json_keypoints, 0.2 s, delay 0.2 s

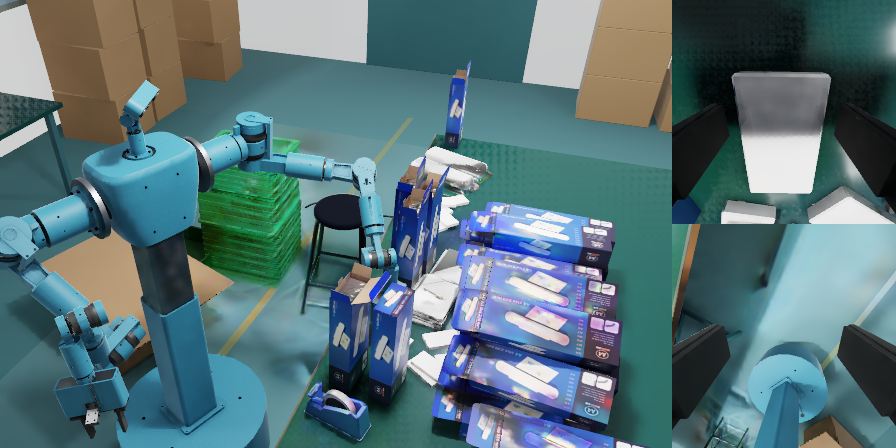R 381 -410 238, 23 0 -97, -63 -76 -15, 72. L 527 486 37, 1 -1 -100, -7 100 -1, 71. Base. Head 41 39. Camera 1402 -683 1454, -57 60 -56, 72 69 0
{"right": {"points": [353.1, -410.3, 354.4, 409.9, -375.1, 244.6, 351.7, -445.0, 230.6]}, "left": {"points": [526.4, 487.3, 157.0, 523.8, 531.6, 36.5, 530.6, 440.7, 37.4]}, "base": [0.0, 0.0, 0.000], "head": [0.722, 0.682]}

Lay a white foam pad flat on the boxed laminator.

{"right": {"points": [353.3, -410.3, 354.5, 409.9, -375.1, 244.6, 351.8, -445.1, 230.8]}, "left": {"points": [527.0, 485.9, 140.6, 525.2, 517.8, 20.4, 529.7, 452.4, 20.9]}, "head": [0.721, 0.683]}
